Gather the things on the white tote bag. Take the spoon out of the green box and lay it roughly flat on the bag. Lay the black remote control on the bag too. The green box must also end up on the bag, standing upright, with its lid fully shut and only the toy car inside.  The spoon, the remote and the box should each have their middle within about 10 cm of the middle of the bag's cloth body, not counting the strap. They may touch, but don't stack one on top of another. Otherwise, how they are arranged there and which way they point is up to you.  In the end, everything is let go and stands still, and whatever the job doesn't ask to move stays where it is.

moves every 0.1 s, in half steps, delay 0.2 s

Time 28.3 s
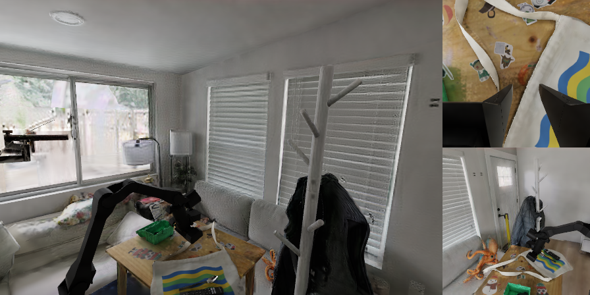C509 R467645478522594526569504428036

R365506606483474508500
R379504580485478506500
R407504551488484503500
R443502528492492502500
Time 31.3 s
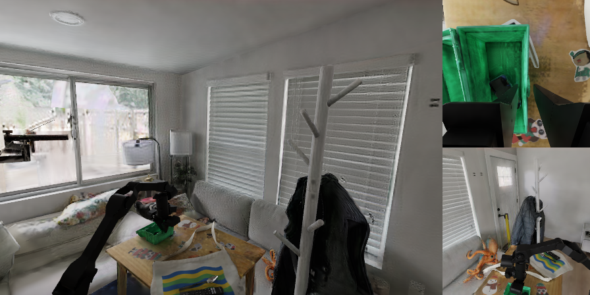C509 R431656509505600507585500448020

R498500499500500500493
hold
hold
hold
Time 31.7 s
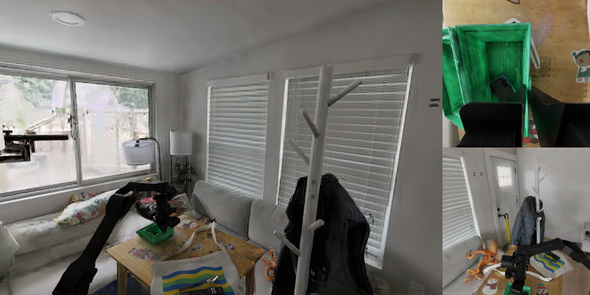C509 R431656509505600508585500448001

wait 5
R500476498500500502499
R498450499501498506499
R500420500506498507499
R498402499506498509499
R499438502505500505499
R500476500
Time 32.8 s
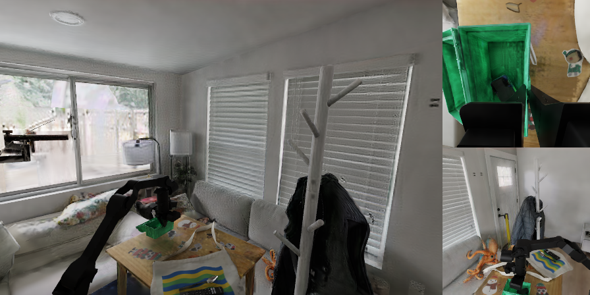C509 R431643509501600509586504448001

hold
hold
hold
hold
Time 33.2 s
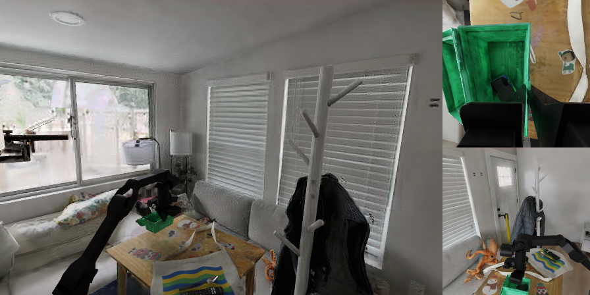C509 R431640508500600510585505448001

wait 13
R511502493
R545504473500508500499
R591506441500516500499
R625510404500522500499
R638514372498528500499
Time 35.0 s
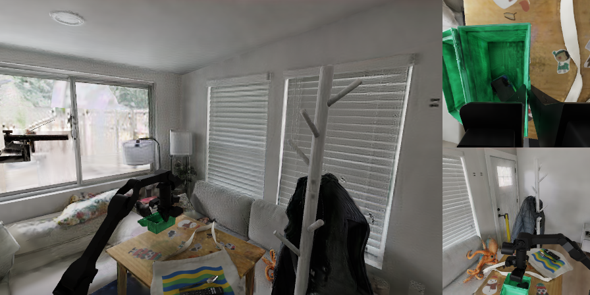C509 R436641505500600510584505446001

R637518344498532499499
R625520326500532498499
R600522318500532500499
R573522326500530500499
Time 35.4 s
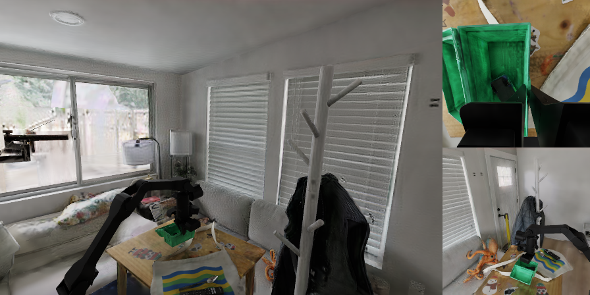C509 R466644474503600509569505428001

R546520349500526500499
R525518383500518500499
R509512428498510500499
R504504472
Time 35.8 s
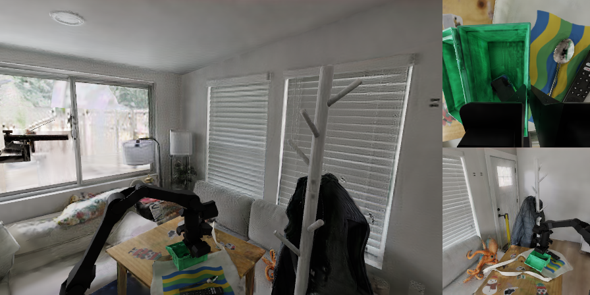C509 R477647443504600509555506417001

hold
hold
hold
hold
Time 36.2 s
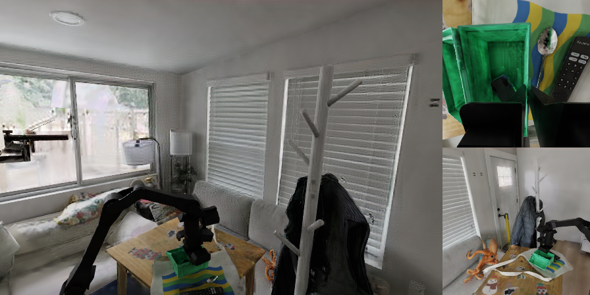C509 R478648440504600509554505416001

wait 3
R498506500
R500510500
R500514500
R500512500
R500510500
R500510498
R500510500
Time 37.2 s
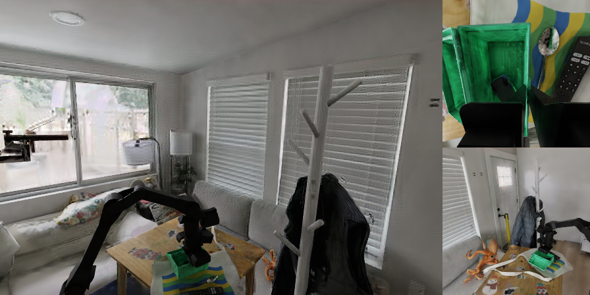C509 R478650440504600509554505416001

R499512502
R500512500
R500512500
R500510500
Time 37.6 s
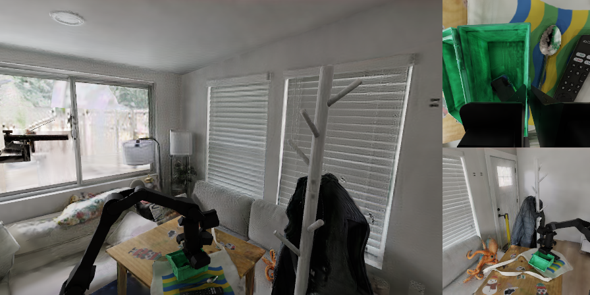C509 R478652440504600509554505416001

R500510500
R500510500
R500508500
R500504500
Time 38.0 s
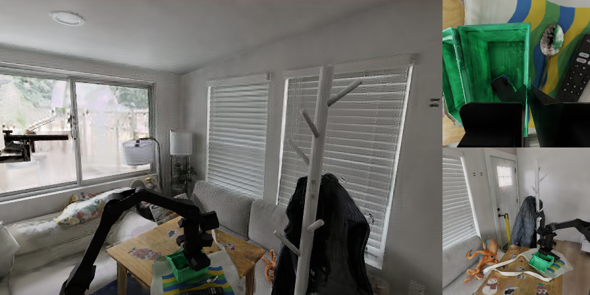C509 R478654440504600509554505416001

hold
hold
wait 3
R500502498500502500523
R500502500502500500523
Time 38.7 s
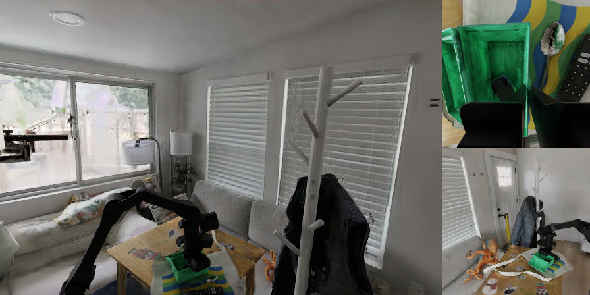C509 R478654440504600509554505416001

R496476499500500490519
R495446495499502480500
R483438488506504472495
R471446480513502470495
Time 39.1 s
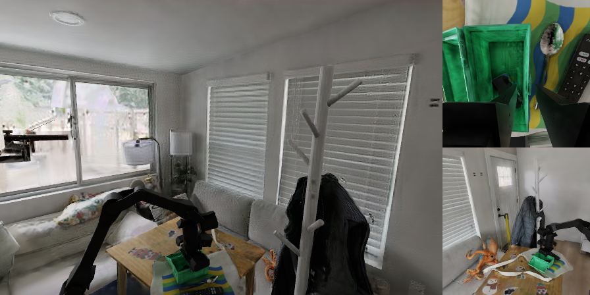C509 R477651440508599509554503416024

R461456474518500471491
R459458475518500471500
R459458475518500471492
R459458475518500471500
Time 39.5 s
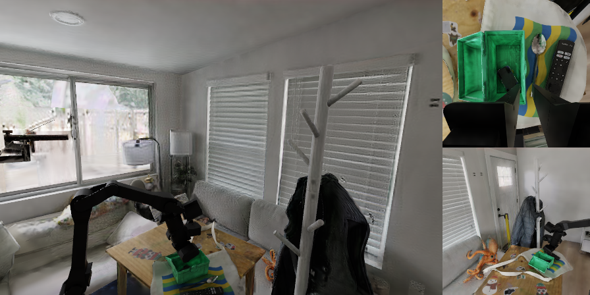C509 R471639435531593519553499415008

R461456474520500471494
R459458475520500471500
R475476483512500483500
R491492496502498493506
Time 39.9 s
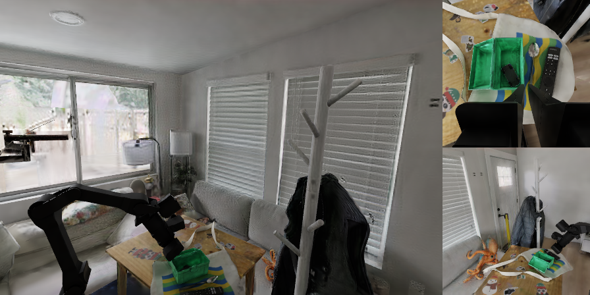C509 R464631431547584529553500415003

R500500500500500500505
R500500500500500500505
R500500500500500500505
R501500498500500500505
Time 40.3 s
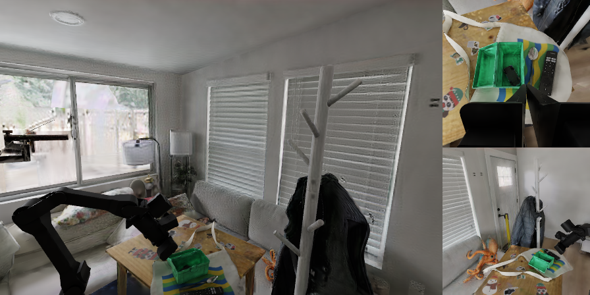C509 R462629430551580532553500415001

R500500500500500500505
hold
hold
hold
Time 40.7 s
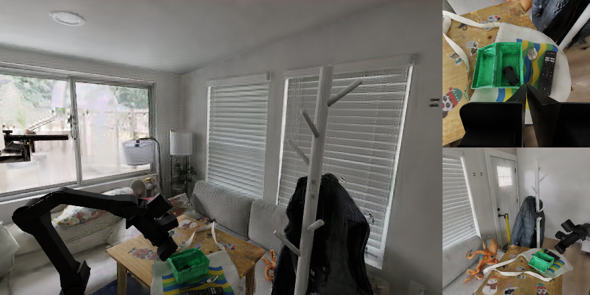C509 R462629430551580532553500415001

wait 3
R500502502
R502508508500500498500
R503516514501500494500
R506522523502498489500
R505528530501498487500
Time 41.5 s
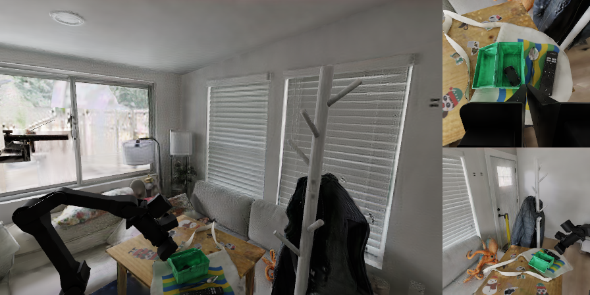C509 R462630431552579532554499416001

R503530536503498485500
R499534537505498485500
R493536541506498482500
R487536542508498482500
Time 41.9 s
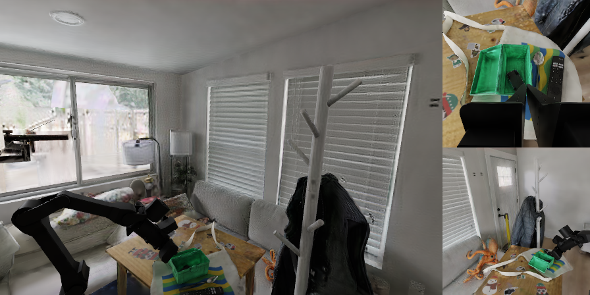C509 R463636438559573535555495417001

R481536542508498482500
R476532537510498481500
R469528532514498480500
R463526527516498482500
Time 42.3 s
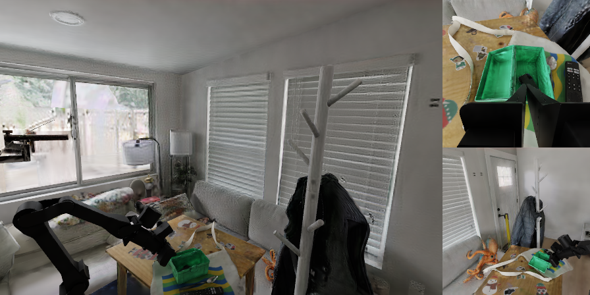C509 R459643446568562539556492417001

R462522521517500486500
R461516518517498486500
R461512509516498488500
R462508505514498490500
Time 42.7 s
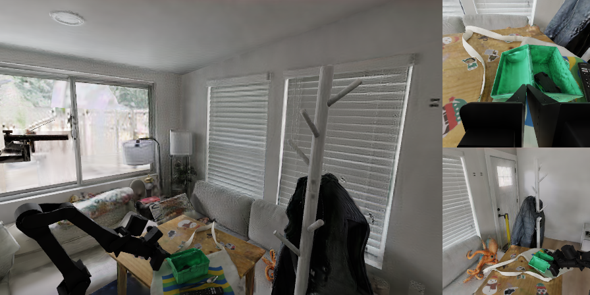C509 R452647450573551546556494417001

R466506502513498493500
R473504498513500493500
R481502498511498493500
R489500498505500497500
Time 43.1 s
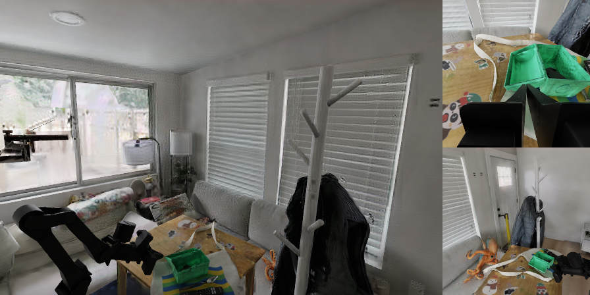C509 R445648451575541551557498418001

R496500499
hold
hold
hold
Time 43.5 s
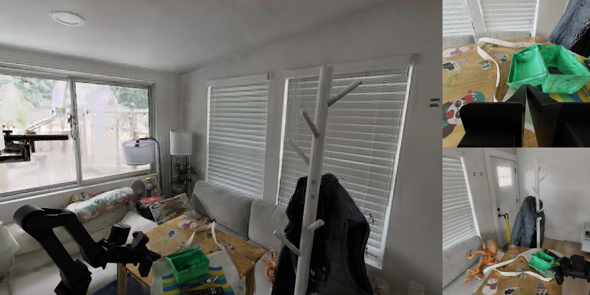C509 R443649451576538552557500418001

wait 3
R503510503
R507522504
R507520502
R505520503
R507526504499500502500
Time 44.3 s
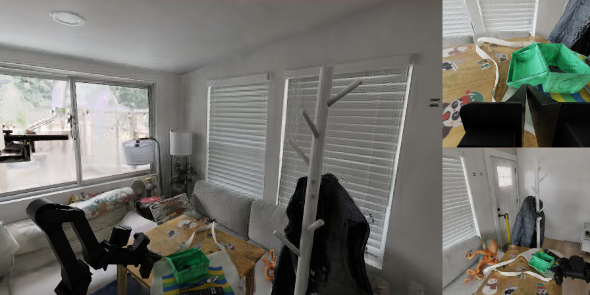C509 R445651451577537552556500417001

R505520503
R507520502
R507526504
R505520503
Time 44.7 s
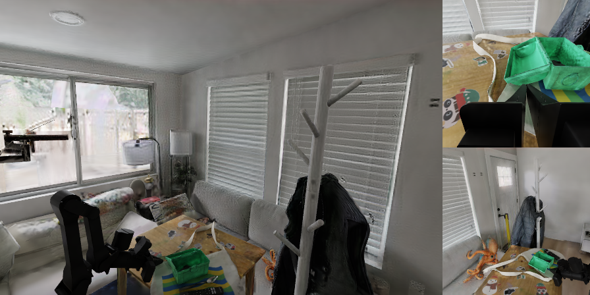C509 R446655452576539552556500417001

R508516506
R514518509
R519512512
R520504514
